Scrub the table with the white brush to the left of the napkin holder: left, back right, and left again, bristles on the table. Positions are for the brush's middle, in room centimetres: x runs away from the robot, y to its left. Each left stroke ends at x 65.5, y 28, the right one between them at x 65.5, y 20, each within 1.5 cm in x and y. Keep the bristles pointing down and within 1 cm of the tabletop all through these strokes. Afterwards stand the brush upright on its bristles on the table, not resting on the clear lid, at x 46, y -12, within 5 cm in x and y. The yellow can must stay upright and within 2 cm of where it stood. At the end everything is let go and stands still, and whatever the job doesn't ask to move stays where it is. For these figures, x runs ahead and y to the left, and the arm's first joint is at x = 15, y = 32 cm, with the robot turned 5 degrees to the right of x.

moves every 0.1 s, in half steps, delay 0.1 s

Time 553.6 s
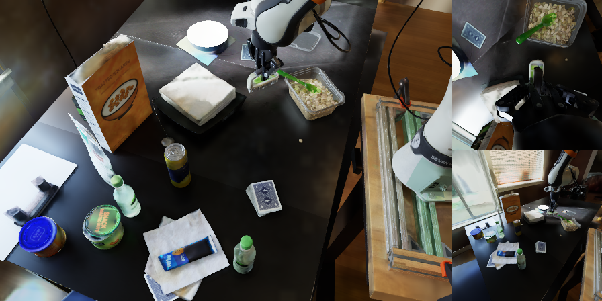C556 R529676434502600502553501415020e593533374

R540472560495498504490
R539472566
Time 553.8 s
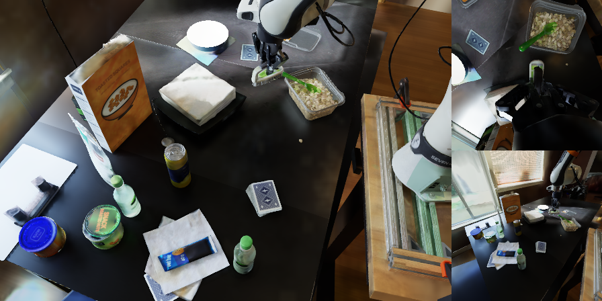C556 R532675439502600502552500415020e594533376

R540472577
R531474562
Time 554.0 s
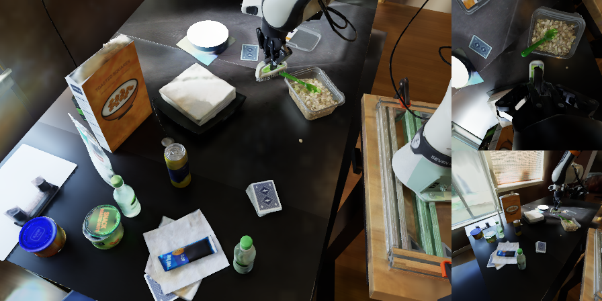C556 R535675443502600501552500415020e595533377

R532480566498498504490
R533484570
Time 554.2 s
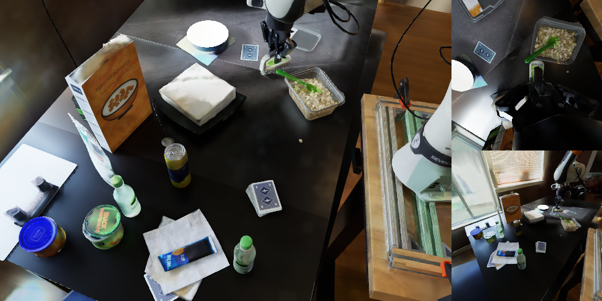C556 R539673449502600501552500415020e595533379

R537488580498500504490
R530492567
